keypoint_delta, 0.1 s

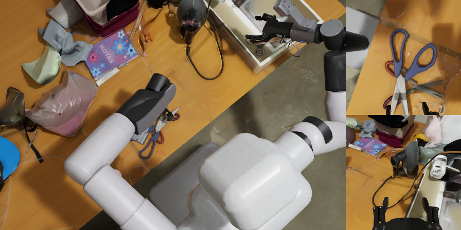R 279 978 565, -71 57 41, 48 -3 88, 70. L -47 1163 308, -1 100 -1, -89 -1 45, 65. Camera 1241, 0 97 25, 100 0 0

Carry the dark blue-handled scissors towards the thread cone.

L509507502509502501499500500
